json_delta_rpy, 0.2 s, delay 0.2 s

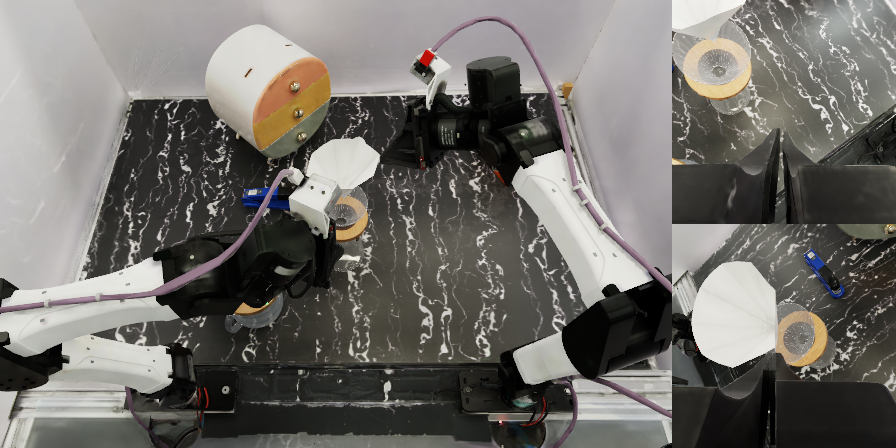R 303 -70 326, 36 85 -39, 74 -51 -43, 0. L 152 10 285, 70 -56 -45, -54 -82 18, 0. Camera -210 -15 952, 52 4 -85, 1 -100 -4

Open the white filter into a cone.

{"right": {"position": {"x": 2.6, "y": 1.8, "z": -22.1}, "rotation": {"roll": 0.5, "pitch": 0.2, "yaw": 0.0}}}
